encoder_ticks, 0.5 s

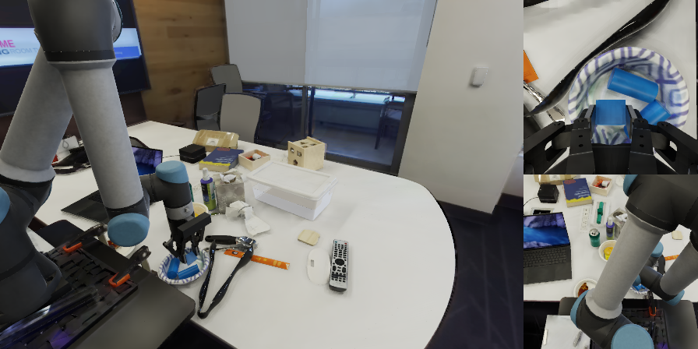R joints -219 -54 145 -181 -90 61, 349 -108 58, 0 0 -100, -99 17 0, 33. Camera -52 -639 641, 75 48 -45, 52 -85 -4
-440,1431,3702,-11,1026,2743,33

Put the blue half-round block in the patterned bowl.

-440,1453,3700,-33,1025,2743,0
